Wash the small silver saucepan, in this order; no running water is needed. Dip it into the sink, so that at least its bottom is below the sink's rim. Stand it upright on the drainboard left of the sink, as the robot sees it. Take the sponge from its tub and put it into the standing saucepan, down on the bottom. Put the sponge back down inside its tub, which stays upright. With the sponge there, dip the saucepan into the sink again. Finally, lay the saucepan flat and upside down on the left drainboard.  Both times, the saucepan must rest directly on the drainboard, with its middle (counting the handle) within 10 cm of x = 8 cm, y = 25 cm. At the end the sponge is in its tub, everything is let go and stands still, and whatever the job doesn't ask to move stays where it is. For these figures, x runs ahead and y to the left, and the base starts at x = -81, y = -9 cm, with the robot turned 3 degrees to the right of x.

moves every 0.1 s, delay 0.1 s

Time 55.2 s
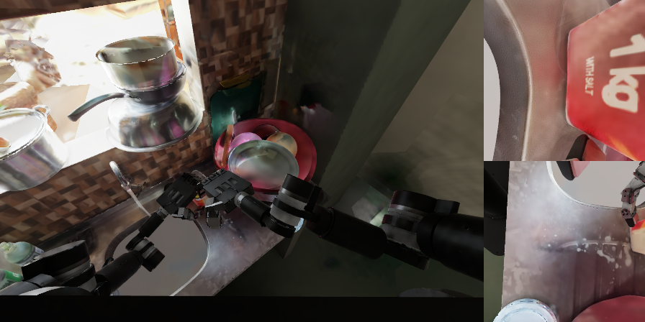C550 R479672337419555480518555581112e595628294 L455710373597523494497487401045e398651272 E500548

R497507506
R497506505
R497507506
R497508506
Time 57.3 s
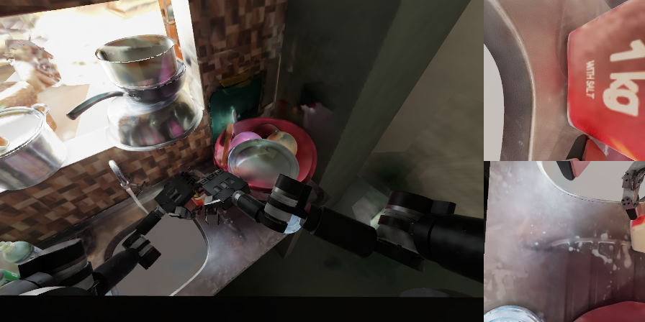C549 R471682342417553482519556581112e587630290 L449712372597523488491487401045e390653274 E500548

R501504500
R500504501
R500504501
R500504500
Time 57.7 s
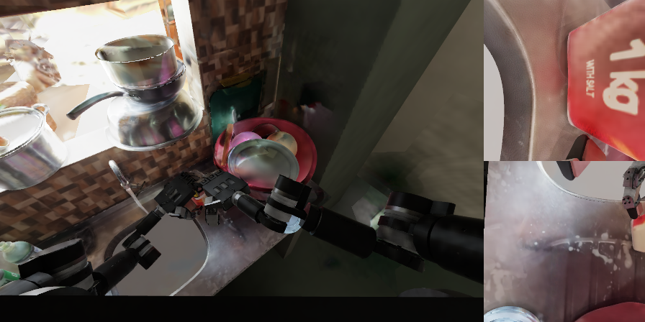C549 R471683342417553482519556581112e586631290 L449712372597523488491487401045e390653274 E500548

R501504500
R501504500
R500503500
R500503500
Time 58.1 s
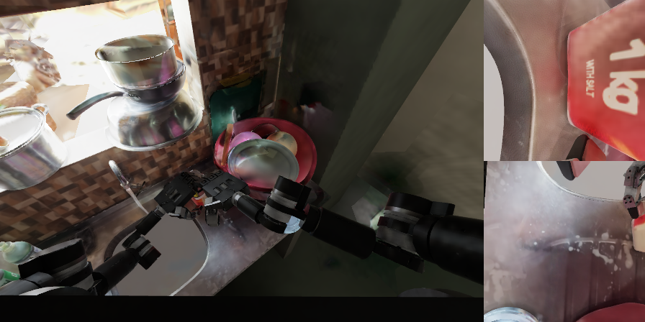C549 R471684342417554482519556581112e586631289 L449712373597523488491487401045e390653274 E500548

R500504500
R500504501
R501504501
R501504500
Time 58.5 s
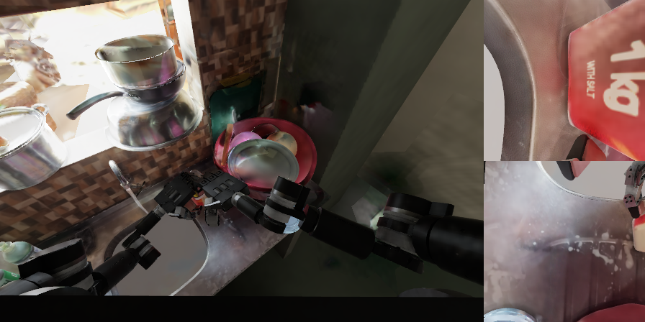C549 R471684342417553482518556581112e586631289 L449712373596523488491487401045e389653274 E500548

R500503500
R501502500
R501502500
R501502500
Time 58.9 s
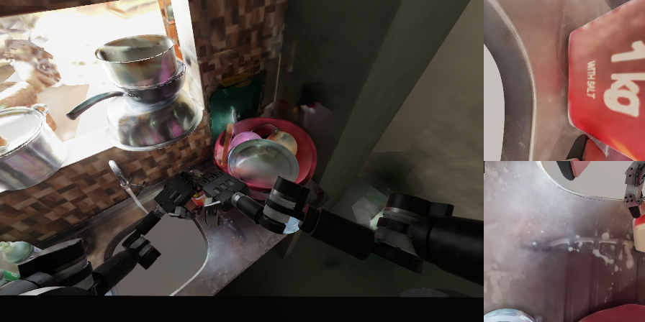C549 R471685342417553482519556581112e586631289 L449712373596523488491487401045e389653274 E500548

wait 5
L498501498
L495501495
L494501494
L493501495
R500502500 L493495497501500499500
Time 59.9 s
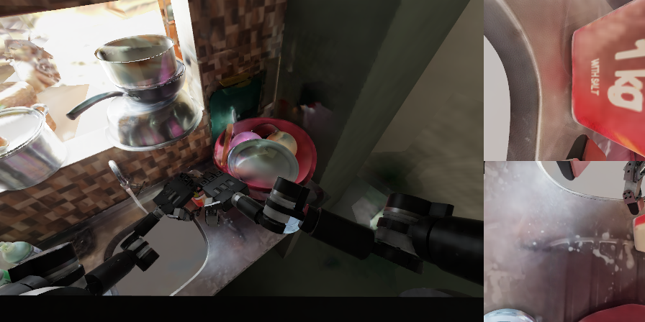C549 R471685342417553482518556581112e586631289 L448712371596523487490487401045e385654272 E500548

R500502501 L496490498
R500502501 L497488499502499499500
R500502501 L496487500
R500500500 L500500500
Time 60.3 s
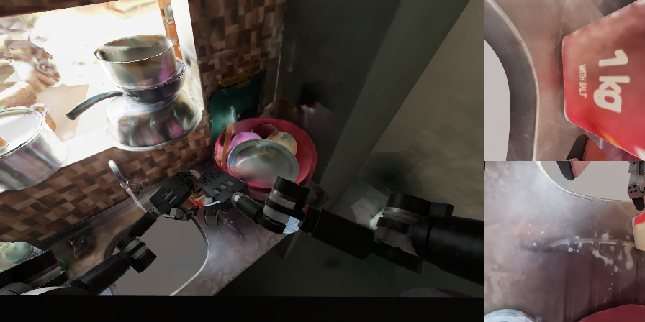C549 R470684342417553482518556581112e586631289 L446707370597522489491490401045e377655269 E500548

R500500500 L500500500
R500499500 L501497500
R500499500
hold
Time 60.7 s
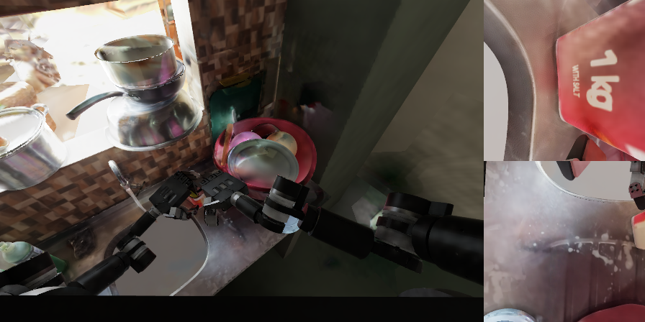C549 R470684342418554482519556581112e585631289 L447707370597522489491490401045e376655268 E500548

hold
hold
R501496500500499501500 L501502502500498500500
R501492500 L503503503500496500500
R501494501 L502502502500497499500
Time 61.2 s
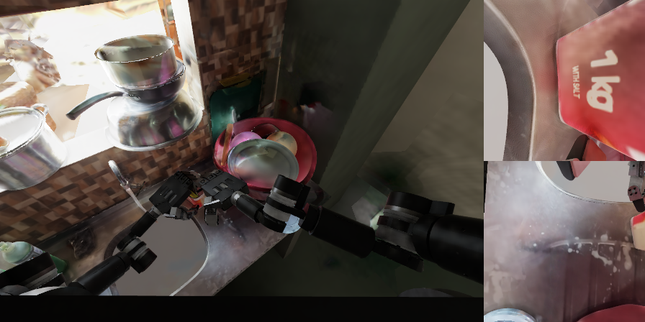C549 R470682342417553481518556581112e586630290 L447707371597522491493490401045e377656268 E500548

R503497501501497500500 L502503501500498499500
R507497502501494499500 L502505501499498500500
R506498502500495499500 L502503501e500501499
R505499503500495500500 L500504500
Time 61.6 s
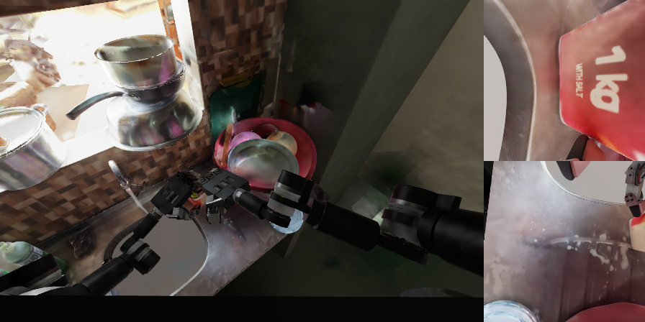C549 R472681342419553477514556582112e590628294 L447708371597522494496489401045e379656267 E500548

R506500502500494500500 L500505500500499501500
R508500503500495500500 L500505500
R507500503501495500500 L500505499499500500500
R504500502501497499500 L500503500
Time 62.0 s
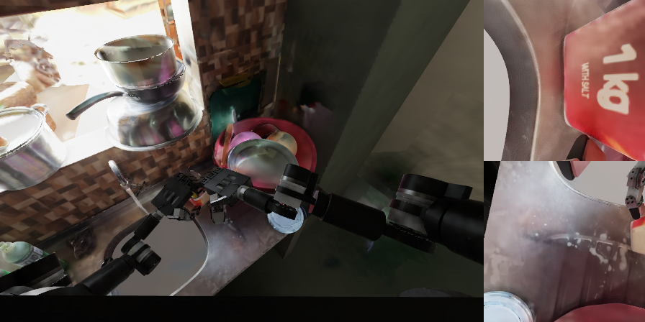C549 R474680343421553470507556583112e594624298 L447710371597522495497489401045e380656267 E500548

R503501502500498499500 L500502501
R503502501500497500500 L500504500499500501500
R503503502 L501504500
R502504501 L500502500
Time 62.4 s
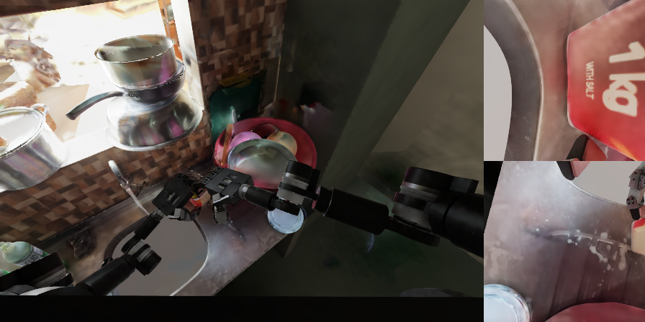C549 R476681343422554467503555583112e596621300 L447712371597523494497488401045e381656268 E500548

R500504500
R500504500
R500503500
R500502500
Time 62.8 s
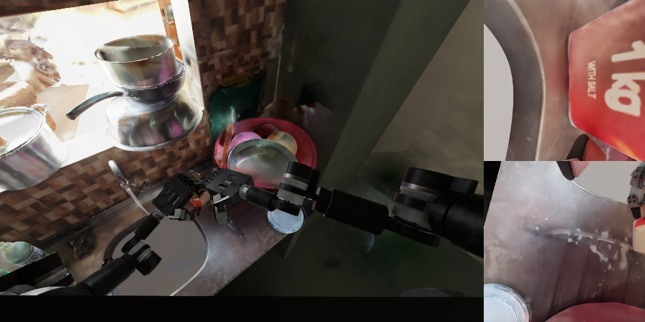C549 R476682343422554467503555583112e596621300 L447712371597523494497488401045e381656268 E500548

R500502501
R500503501
R500503500
R500503500
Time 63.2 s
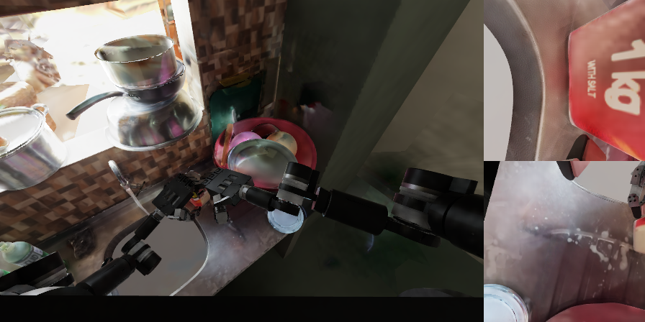C549 R476682344422554467503555583112e596621300 L447712371597523494497488401045e381656268 E500548

R500503500
R500503501
R500503501
R500503500
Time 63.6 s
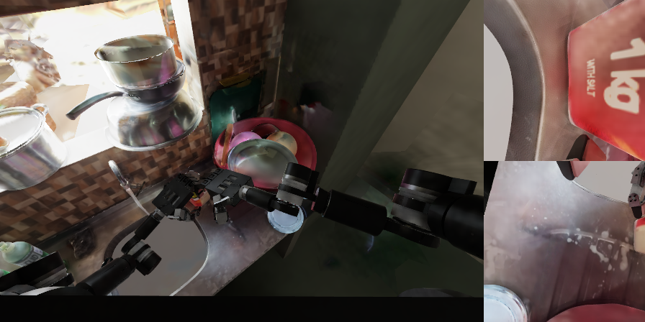C549 R475683344422554467503555583112e596622300 L447712371597523494497488401045e381656268 E500548

R500504500
R500504500
R500502500
hold
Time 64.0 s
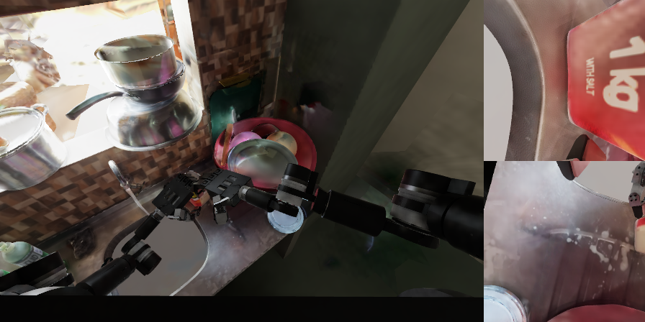C549 R475684344422554467503555583112e595622300 L447712371597523494497488401045e381656268 E500548

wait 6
L498501498
L497501497
L496501496
L496500496
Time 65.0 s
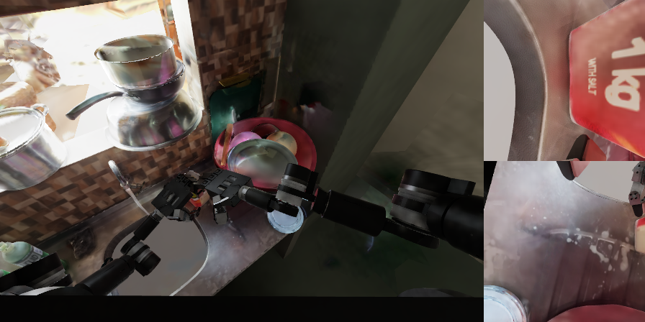C549 R475684344422554467503555583112e595622300 L447712371597523494497488401045e380656267 E500548

L495501496
L495501497
R500502501 L496495498
L497490499501499499500
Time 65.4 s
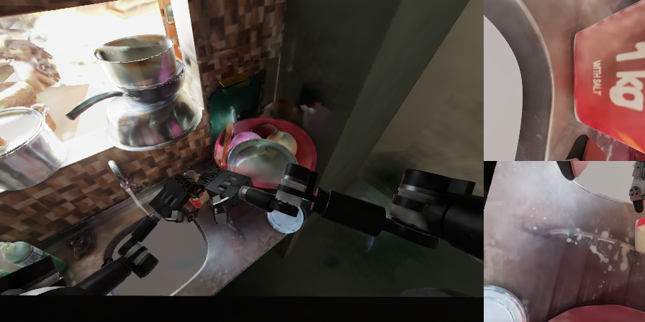C549 R475684344422554467503555583112e595622300 L445711369597523494497488401045e377656265 E500548

L497488499502499498500
R500501501 L498488499
L498487500502500499500
R500501501 L497487500
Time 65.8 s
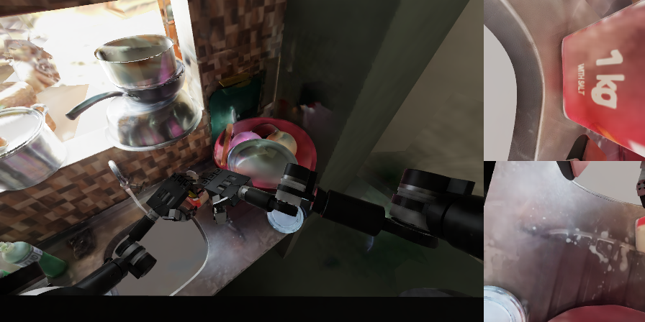C549 R475684344422554467503555583112e595622300 L444706369598521495498490401045e372657262 E500548

R499502501 L497488499500500499500e483499498
L497489499499500498500e482498498
L499492499
L499492500499500499500
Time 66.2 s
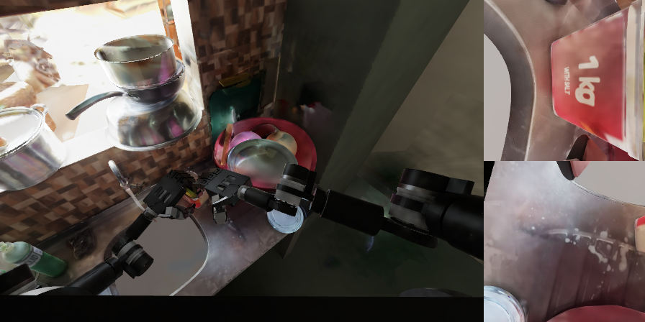C549 R474684344422554467503555583112e594621300 L443701369598519495497490401045e366656261 E500548

L498492500498500499500
R500501501 L498492499
L498494499499500500500
L498495500498500499500
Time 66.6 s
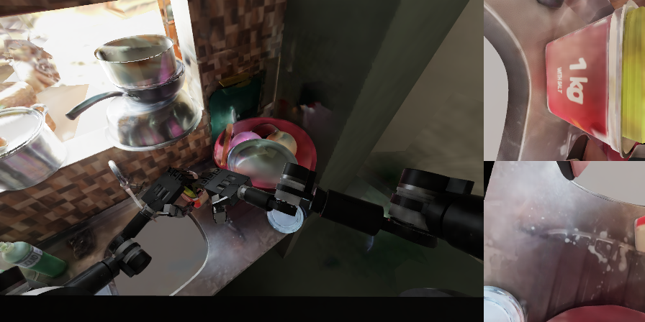C549 R474684345422554467503555583112e594621300 L443697369598518495497488401045e363656260 E500548

L499495500
L499495500499500500500
R500502501 L498496499498500500500e489498501
L498496499e490497502
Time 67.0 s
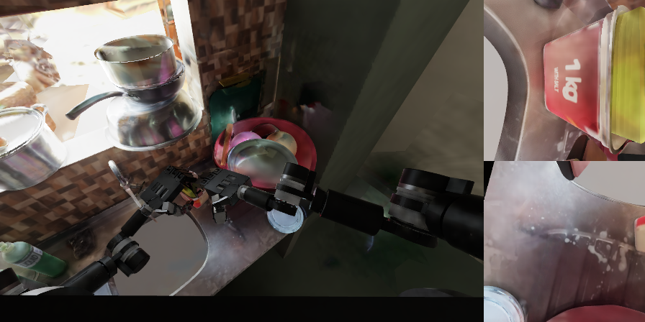C549 R474684345422554467503555583112e594621300 L442695369598517494497485401045e361656259 E500548

L499497500
L499498500498501499500
L499497500497501499500
L499497500498500500500
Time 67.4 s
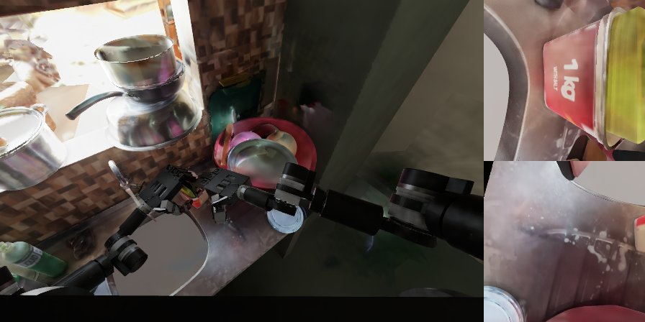C549 R474684345422554467503555583112e594621300 L442694369598516493496483402045e358655260 E500548

L499497500498500499500
R500501500 L499498500498500499500
L498498500498500500500
L499498500
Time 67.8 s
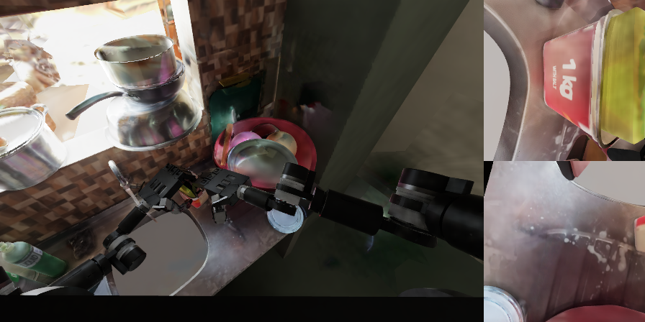C549 R474684345422554467503555583112e594621300 L442693369599515492496479402045e357654260 E500548

L499498500498500500500
L499498500497500499500
L498498500
L499499500498501500500
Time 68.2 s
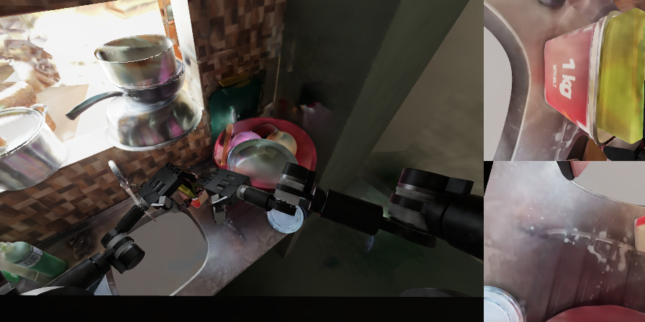C549 R474684345422554467503555583112e594621300 L441692369599514492495476403045e355654260 E500548

L499498500
L498498501498500500500
L499498500497500499500
L499498500
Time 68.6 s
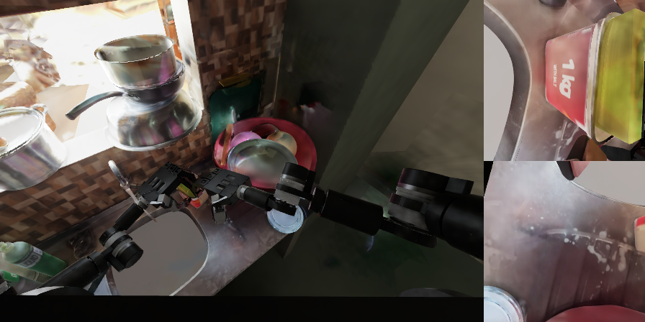C549 R474684345422554467503555583112e594621300 L441691369599514490494473404045e354653260 E500548

hold
hold
hold
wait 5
L501501502499500500495
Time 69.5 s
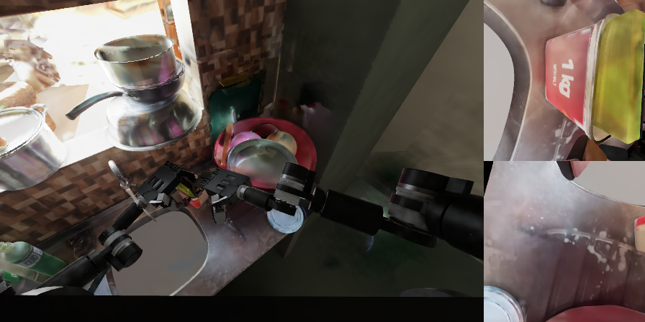C549 R474684345422554467503555583112e594621300 L441690369599513490494472404045e354653261 E500548

L501501503499500500495
L501500502
L501500502499500500494
L502501503499500500495
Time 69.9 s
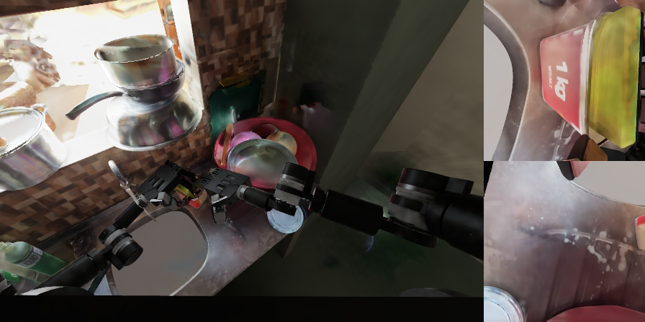C549 R474684345422554467503555583112e594621300 L441690370599513490494471404037e354653261 E500548

L502501503
hold
L501500501500500500495
L501501502499500500495
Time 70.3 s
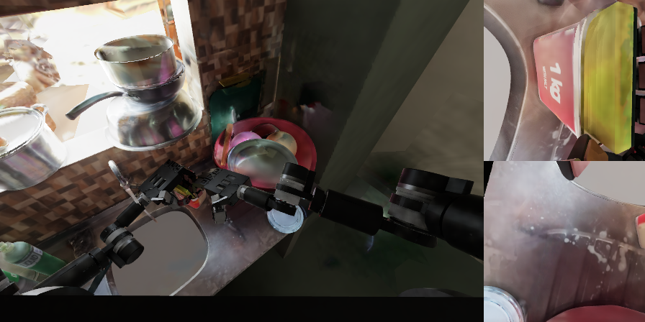C549 R474684345422554467503555583112e594621300 L442690371599513490494471405033e354653262 E500548

L501501502
L501501502
hold
L501500501500500500495
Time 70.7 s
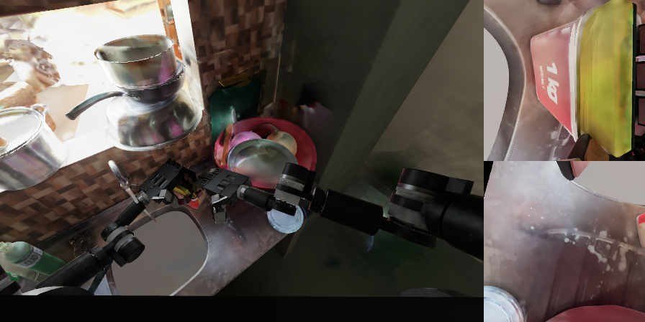C549 R474684345422554467503555583112e594621300 L442691372599513490494470405030e355653263 E500548

L501500502500500500495
L501500502
L501500501
L501501501500500500495
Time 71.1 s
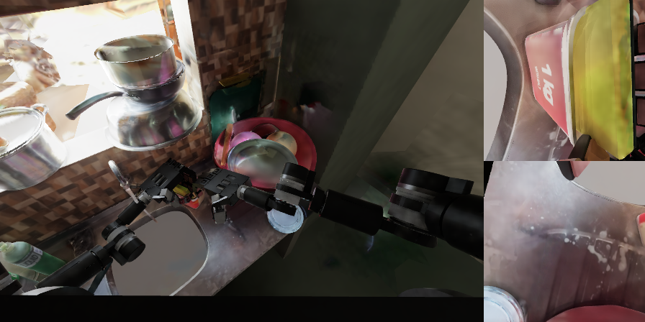C549 R474684345422554467503555583112e594621300 L443690372599513490494470405025e355653264 E500548

L502501502500500500495
L502500502
hold
hold
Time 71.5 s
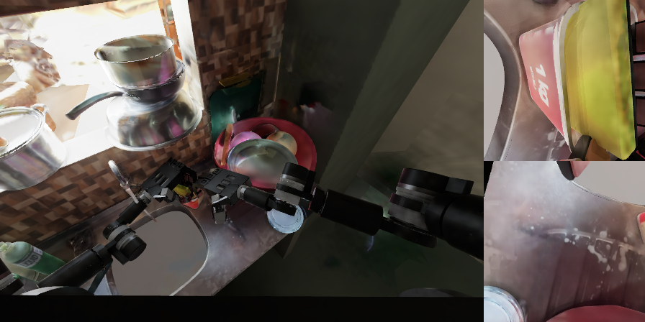C549 R474684345422554467503555583112e594621300 L443690373599513490494470405020e356653265 E500548

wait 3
R500498500
R501495500
R501494500
R500494500
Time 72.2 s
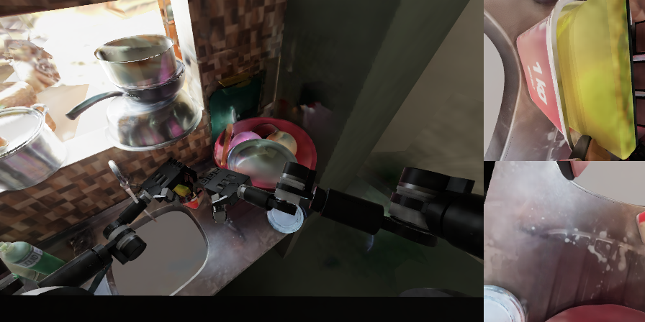C549 R474683345422554467503555583112e594621300 L443690373599513490494470405020e356653265 E500548

R502493498
R503493497
R506495494
R509496491
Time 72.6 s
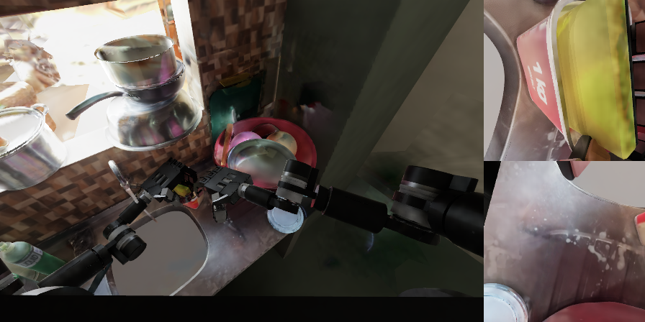C549 R475680343422554467503555583112e596620301 L443690373599513490494470405020e356653265 E500548

R510497491
R509497491
R507498492
R508498492
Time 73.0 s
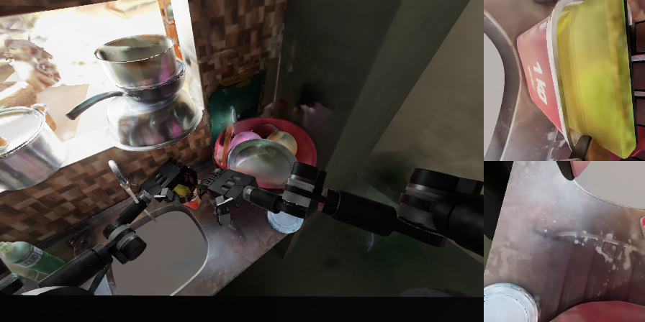C549 R479678339422554467503555583112e601622300 L443690373599513490494470405020e356653265 E500548

R509498491
R510498490
R510498490
R510498490
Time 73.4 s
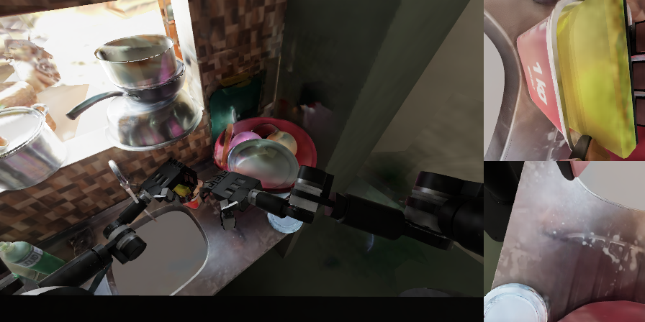C549 R483677335422554467503555583112e605624299 L443690373599513490494470405020e356653265 E500548

R509499491
R508499492
R506499494
R505499495
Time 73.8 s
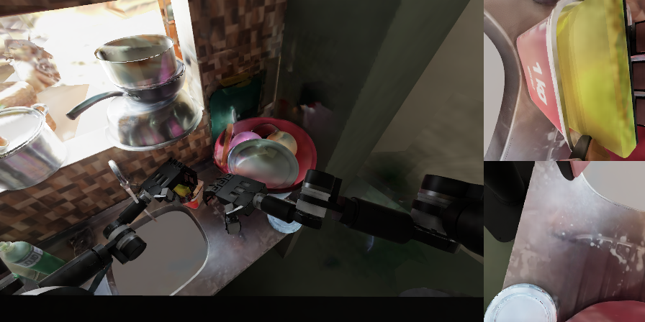C549 R486676332422554467503555583112e608625298 L443690373599513490494470405020e356653265 E500548

R506499494
R506499494
R505500494
R505500495
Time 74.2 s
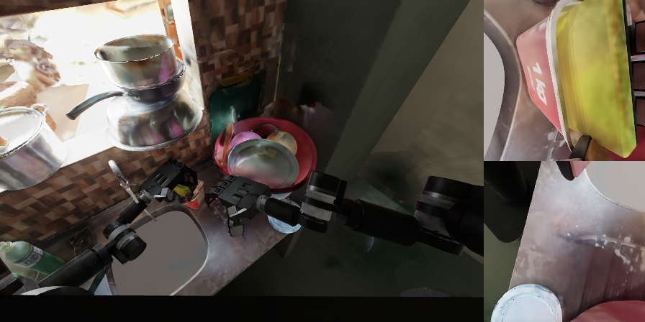C549 R488675329422554467503555583112e611626297 L443690373599513490494470405020e356653265 E500548

R505499496
R504499496
R503500496
R503500497
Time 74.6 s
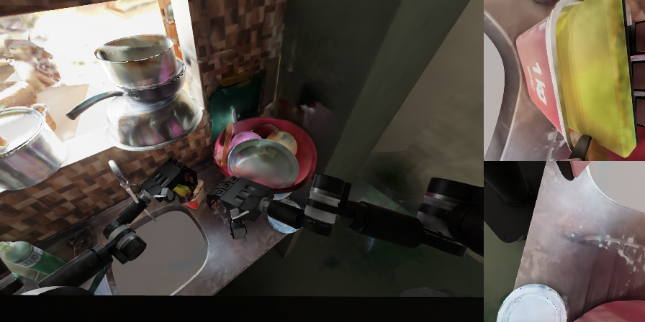C549 R490675327422554467503555583112e613627296 L443690373599513490494470405020e356653265 E500548

R503500497
R503500497
R503500498
R502500498
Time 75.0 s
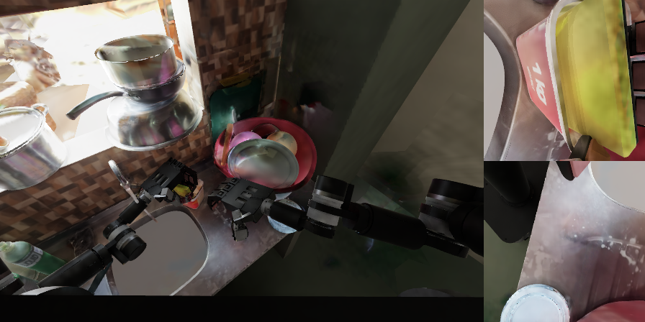C549 R491675326422554467503555583112e614627296 L443690373599513490494470405020e356653265 E500548

R502500498
R502500498
R502500499
R502500499
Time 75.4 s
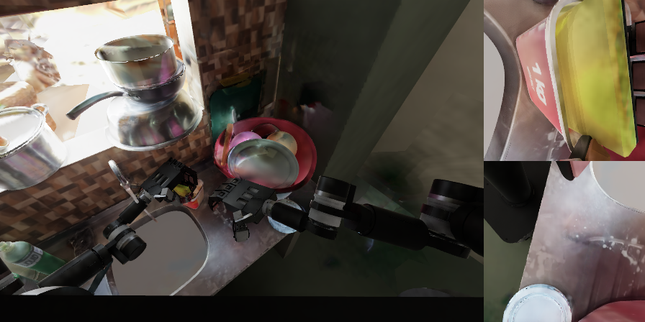C549 R492674325422554467503555583112e614627296 L443690373599513490494470405020e356653265 E500548

R502501498
R501501498
R501500498
R502500498
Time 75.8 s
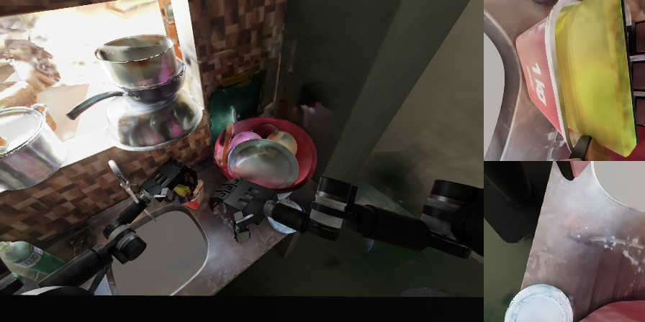C549 R492674324422554467503555583112e615628295 L443690373599513490494470405020e356653265 E500548

R502500499
R502500499
R502500499
hold
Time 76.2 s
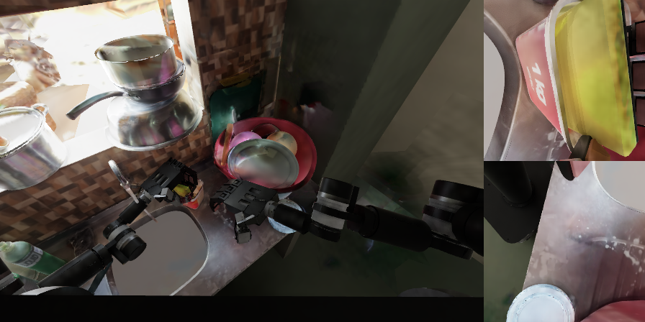C549 R493674324422554467503555583112e616628295 L443690373599513490494470405020e356653265 E500548

hold
hold
hold
hold
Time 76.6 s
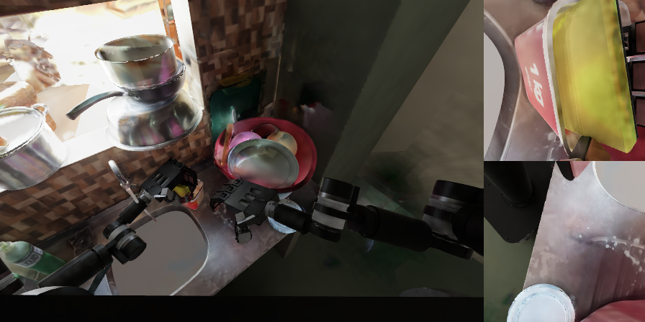C549 R493674324422554467503555583112e616628295 L443690373599513490494470405020e356653265 E500548

hold
hold
hold
hold
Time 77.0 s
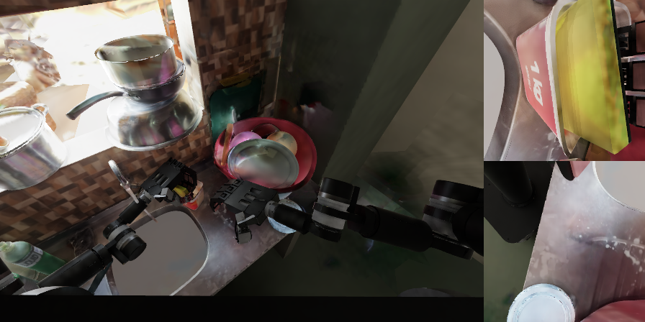C549 R493674324422554467503555583112e616628295 L443690373599513490494470405020e356653265 E500548

hold
hold
hold
hold
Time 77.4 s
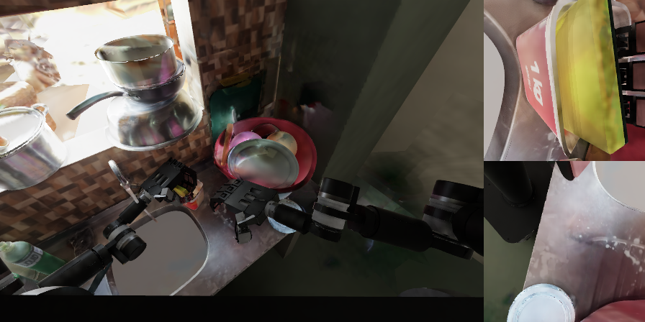C549 R493674324422554467503555583112e616628295 L443690373599513490494470405020e356653265 E500548

hold
hold
hold
hold
